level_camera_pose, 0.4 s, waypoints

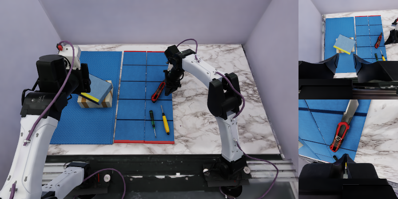R 94 795 494, -26 97 3, 97 26 2, 0. L -257 554 396, 3 54 84, 100 1 -4, 48. Camera 851, 0 87 49, 100 0 0
R523699374474597503597526502000 L436639349503554584600501496048

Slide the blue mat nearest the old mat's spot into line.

R525701372476597499597524500000
